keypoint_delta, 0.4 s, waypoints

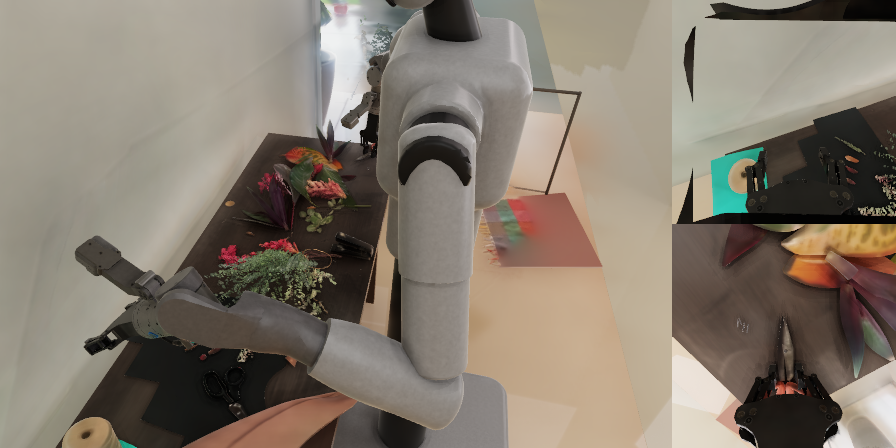R 111 835 1427, -11 99 -11, -72 0 70, 26. L -353 618 518, -70 60 39, 48 -1 88, 72. Camera 848, 0 62 78, 100 0 0

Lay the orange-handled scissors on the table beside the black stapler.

R500501501487499512512499487
